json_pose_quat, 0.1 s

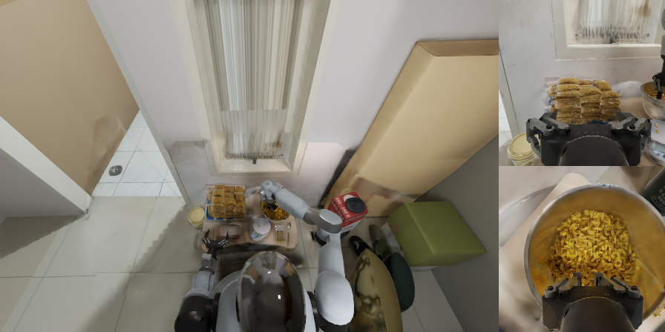R 589 -108 65, 8 -10 -99, -76 -65 0, 20. L 417 209 184, 95 -13 -29, -14 -99 -2, 102. Camera -66 34 1312, 64 -1 -77, -3 -100 -2
{"right": {"position": [0.589, -0.108, 0.065], "rotation": [0.029, 0.906, -0.418, 0.059], "gripper": 0.020}, "left": {"position": [0.417, 0.209, 0.184], "rotation": [0.036, 0.801, -0.063, 0.594], "gripper": 0.102}}

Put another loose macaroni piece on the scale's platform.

{"right": {"position": [0.589, -0.108, 0.056], "rotation": [0.027, 0.905, -0.421, 0.054], "gripper": 0.021}}
